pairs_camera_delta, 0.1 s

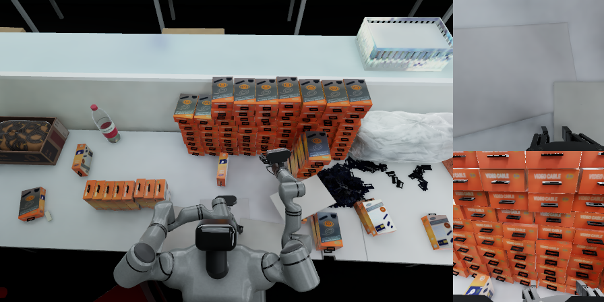R 204 19 1270, -11 -37 92, 99 -13 7, 66. L 48 398 1326, 22 53 82, 96 1 -27, 27. Camera 1372, -2 -52 -85

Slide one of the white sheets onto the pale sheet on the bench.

L: position x=+2 y=+2 z=+0 rotation rx=+0.0 ry=+0.1 rz=+0.1 grip=-1
